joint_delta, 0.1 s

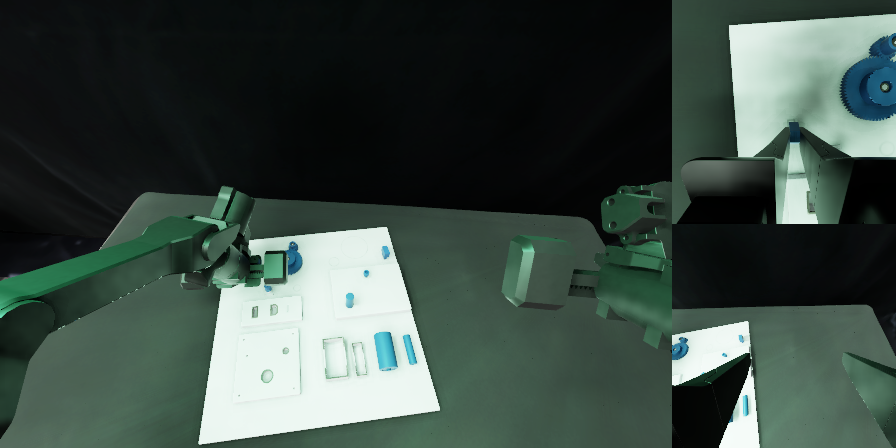R joints 0 69 74 -45 -1 1, 347 -250 283, 76 1 -66, -1 -100 -2, 86. L joints -9 112 75 -35 -6 -17, 419 200 34, 31 5 -95, 15 -99 -1, 6. Camera 151 -14 558, 63 6 -78, 9 -100 -1

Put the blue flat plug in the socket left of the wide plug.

L489469488480496486494
